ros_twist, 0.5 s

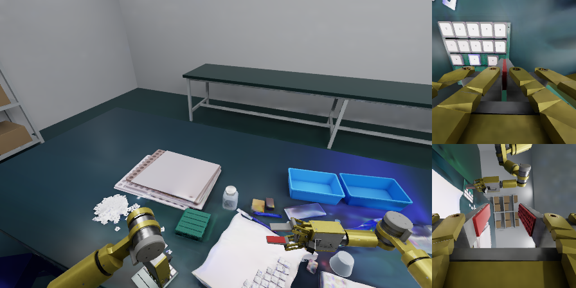R 428 -172 234, 2 100 6, 6 -6 100, 50. L 377 186 31, 1 0 -100, -64 -77 -1, 0. Base. Camera 55 2 809, 83 0 -55, 0 -100 0

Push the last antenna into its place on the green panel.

right_twist: {linear: {x: 0.000, y: 0.000, z: 0.000}, angular: {x: 0.00, y: 0.00, z: 0.00}}
right_gripper: {position: 0.051}
left_twist: {linear: {x: -0.008, y: -0.021, z: -0.017}, angular: {x: 0.01, y: 0.00, z: -0.01}}
left_gripper: {position: 0.000}
cmd_vel: {linear: {x: 0.000, y: 0.000}, angular: {z: 0.000}}
